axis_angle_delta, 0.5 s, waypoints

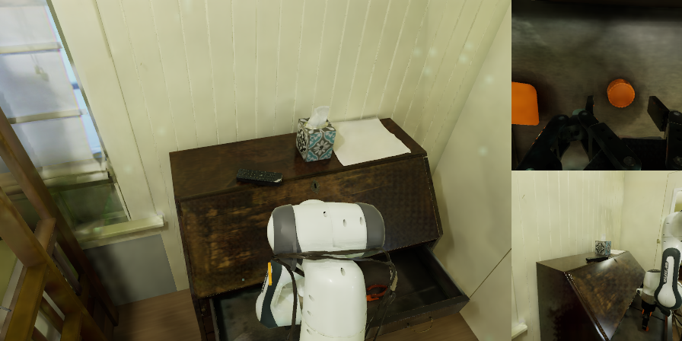R 348 -6 -85, 1 0 -100, -23 97 0, 66. Camera -173 157 1074, 75 -5 -66, -7 -100 1

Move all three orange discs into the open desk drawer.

position: -0.7 0.0 10.8; rotation: 0.03 0.96 -0.28 0.8; gripper: 8.8
